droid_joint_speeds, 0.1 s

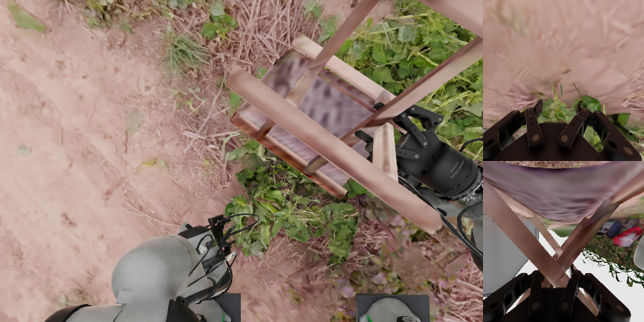R joints -1 -14 8 -142 121 120 43, 567 -66 578, 58 82 0, -82 58 -1, 53. L joints 5 35 -7 -154 -117 152 15, 255 213 25, 7 -48 -87, 98 20 -3, 76. Camera 487 145 1055, 3 3 -100, -1 -100 -3

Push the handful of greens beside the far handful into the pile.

[0.00, 0.00, 0.00, 0.00, 0.00, 0.00, 0.00, 0.85, -0.06, 0.00, -0.07, 0.03, -0.09, 0.05, -0.06, 0.16]
